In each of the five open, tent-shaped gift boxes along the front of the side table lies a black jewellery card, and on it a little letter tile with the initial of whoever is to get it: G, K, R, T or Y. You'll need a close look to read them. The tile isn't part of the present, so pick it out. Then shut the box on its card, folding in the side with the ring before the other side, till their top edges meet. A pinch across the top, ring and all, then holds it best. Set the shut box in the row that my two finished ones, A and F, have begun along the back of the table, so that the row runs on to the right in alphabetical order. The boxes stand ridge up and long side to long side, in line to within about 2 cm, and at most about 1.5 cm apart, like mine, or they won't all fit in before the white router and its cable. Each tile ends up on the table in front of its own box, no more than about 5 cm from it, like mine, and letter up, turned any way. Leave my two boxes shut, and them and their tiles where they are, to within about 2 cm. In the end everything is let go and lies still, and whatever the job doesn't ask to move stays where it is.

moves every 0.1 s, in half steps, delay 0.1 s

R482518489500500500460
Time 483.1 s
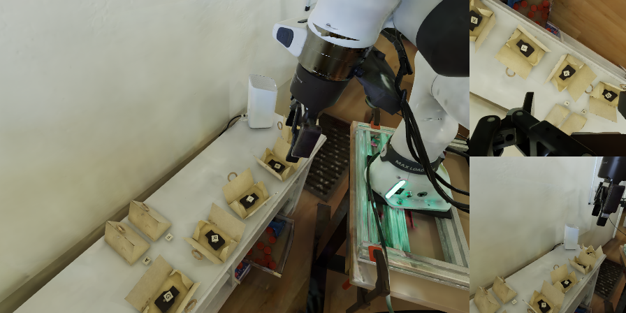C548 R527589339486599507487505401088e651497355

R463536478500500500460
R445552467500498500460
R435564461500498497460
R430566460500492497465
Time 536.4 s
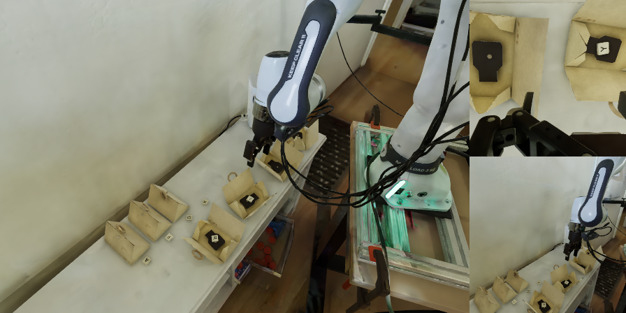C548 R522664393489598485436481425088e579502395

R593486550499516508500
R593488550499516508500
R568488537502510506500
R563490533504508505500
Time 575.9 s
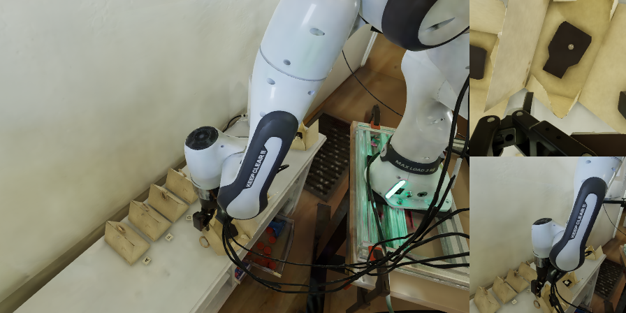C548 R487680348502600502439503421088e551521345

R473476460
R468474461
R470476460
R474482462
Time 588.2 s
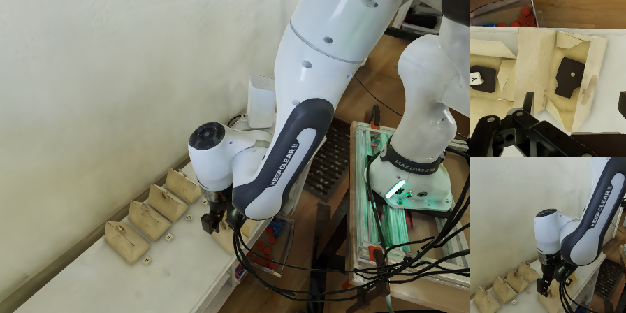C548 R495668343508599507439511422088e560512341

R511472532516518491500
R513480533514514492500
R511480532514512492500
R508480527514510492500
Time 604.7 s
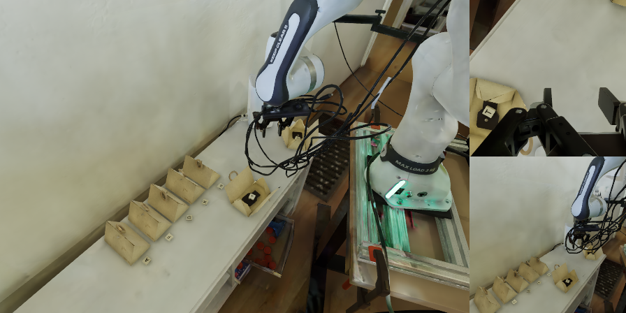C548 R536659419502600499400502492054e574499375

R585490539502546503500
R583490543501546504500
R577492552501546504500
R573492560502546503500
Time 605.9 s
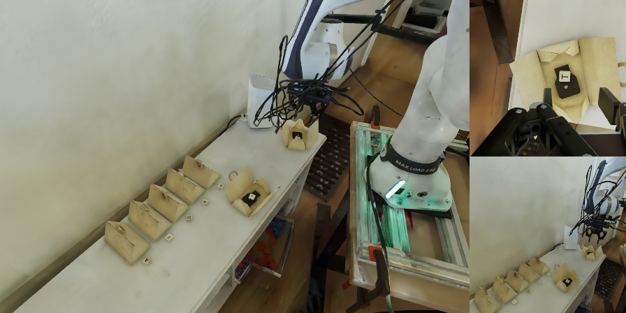C548 R566659440499600500410499544054e582497385

R508510544
R508510544
R506510541
R506510538
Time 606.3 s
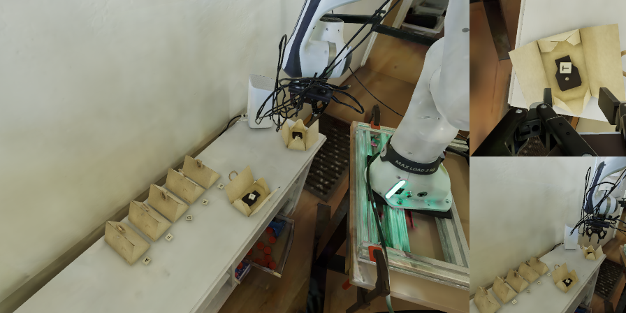C548 R568660443500600501411499545054e581498387

R506510538
R506508538
R503508533
R500508527
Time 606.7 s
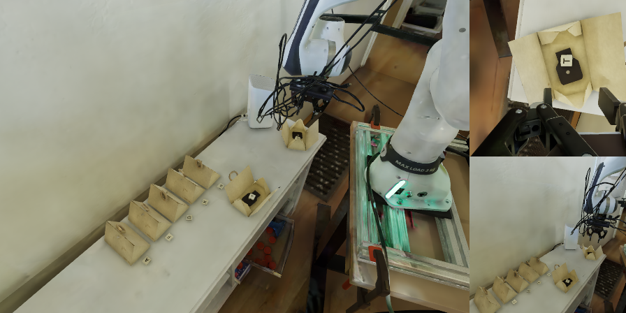C548 R570660446500600501411500545054e580499388

R497506522
R497506520
R496506518
R496506518
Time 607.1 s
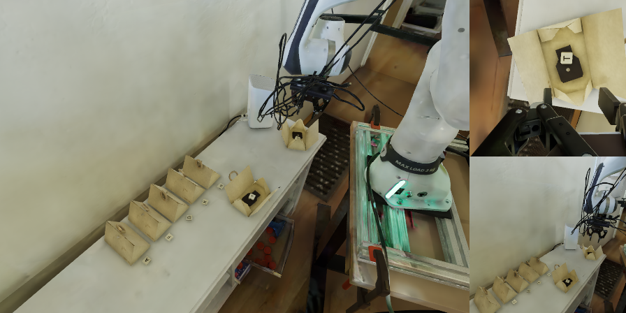C548 R570660447500600500411500545054e580499389

R496506518
R498506514
R500504507
hold
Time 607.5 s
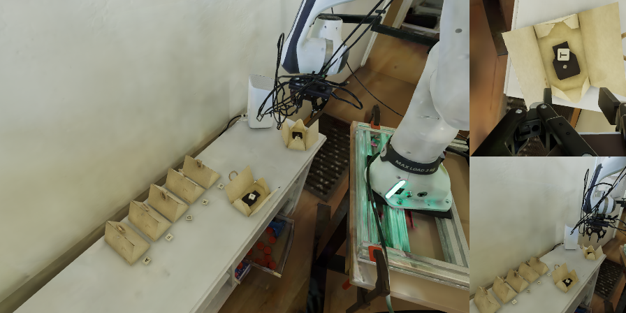C548 R569661449500600500410500545054e579500390

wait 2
R498496497
R498496497
R498496497
R498496497
R498496497
R498496497
R498496497
R491520484498500501478
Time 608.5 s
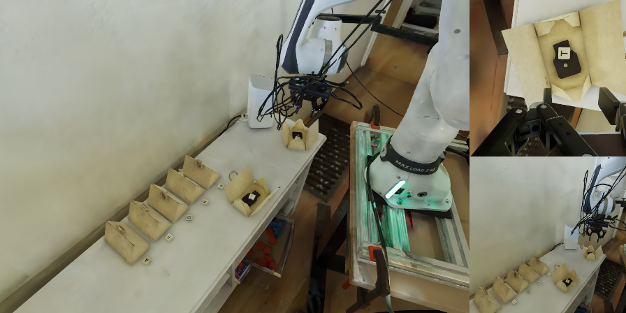C548 R570661449500600500410500545054e578501390

R484544469498500501478
R482568463500500500481
R491586472502500496490
R500596487502500493500
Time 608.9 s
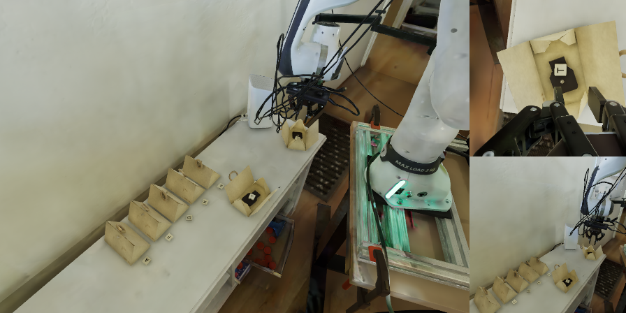C548 R566665444497600499411498545032e576503392

R507594500502500493500
R510586510502500493500
R511566514504500495500
R511556514
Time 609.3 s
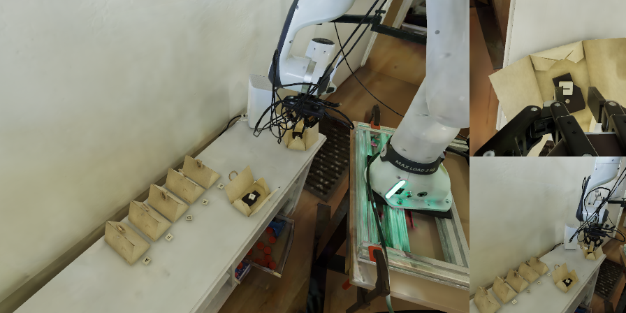C548 R565675441498600499411499545032e570510399

R510548513
R507544510
R509540508
R510540507
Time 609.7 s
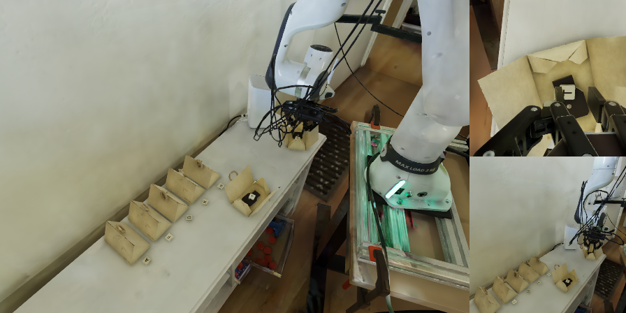C548 R565680442498600499411498545032e568514404

R510536507
R512536506
R512536506
R512530506
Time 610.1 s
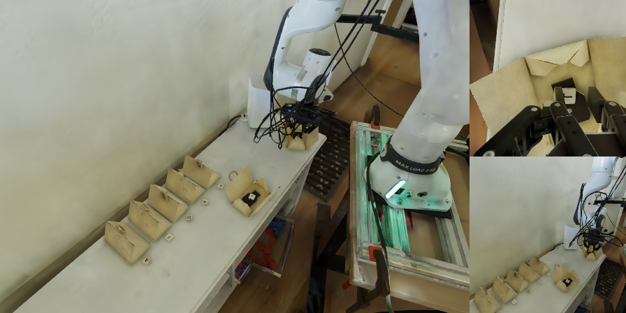C548 R565683442498600499411498545032e568517406

R514526505501500494500
R514520505501500494500
R512518503
R512516503
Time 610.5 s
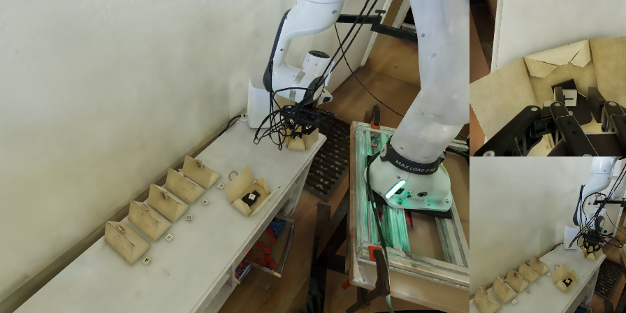C548 R565685443498600499411498545032e567519408

R512514503
R511514502
R508510501
R503506500
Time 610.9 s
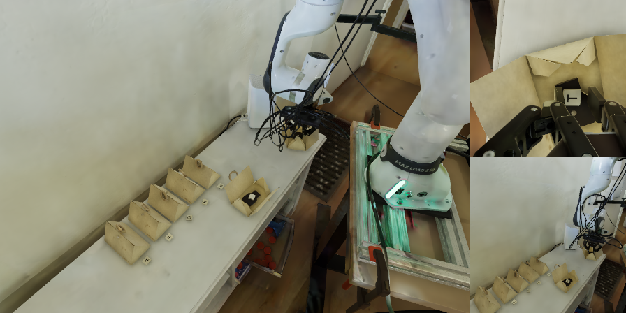C548 R566686443499600499411500545032e566520408

hold
hold
hold
hold
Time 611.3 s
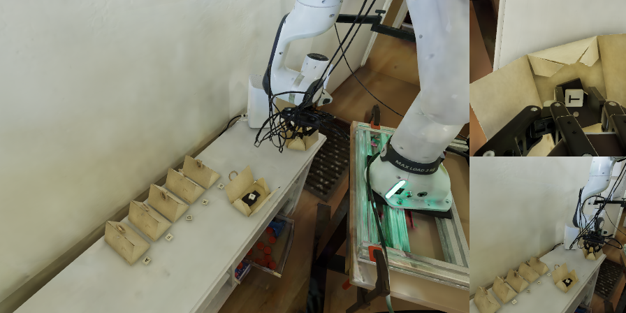C548 R566687443500600500411500545032e566521409

hold
hold
hold
R502498499500502500468
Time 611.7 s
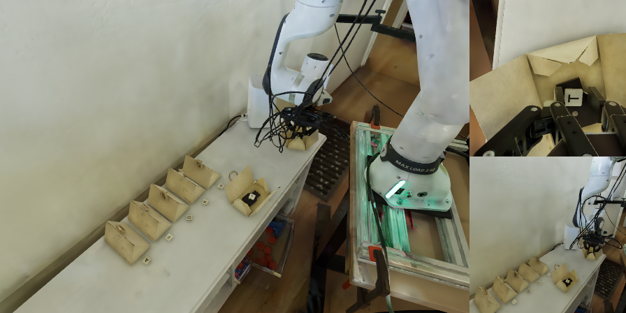C548 R566687443500600500410500545032e566521409

R502498499500502500468
R502498499500500500470
R500500497500500500480
R502500496500500500482
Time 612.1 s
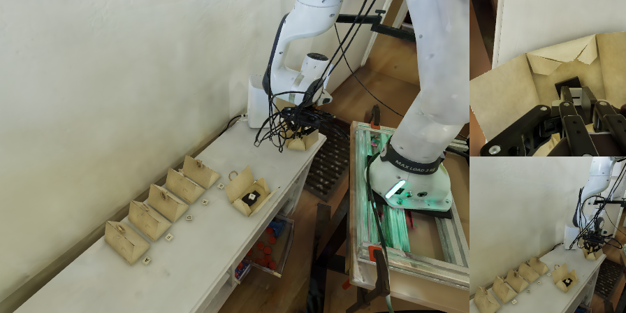C548 R566687443500600500411500545017e566520409

R500500497500500500482
R500500497500500500482
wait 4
R500454497
R500410497
R496376491500486500490
R485356476498472504490
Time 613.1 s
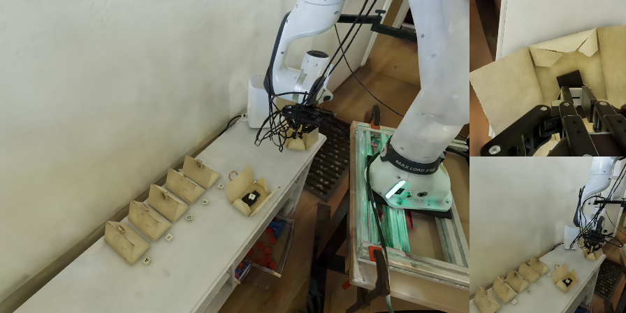C548 R567683445502600501410501544017e567517406

R469370446496464505490
R461392425495460506490
R452430411495458504490
R449460406494456502490
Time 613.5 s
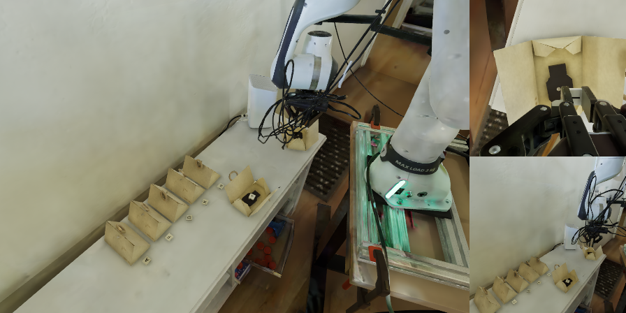C548 R563667441501600502404501527017e573504392

R441482412496456501490
R435494424496454501490
R427502437498452501490
R423506448500452500490
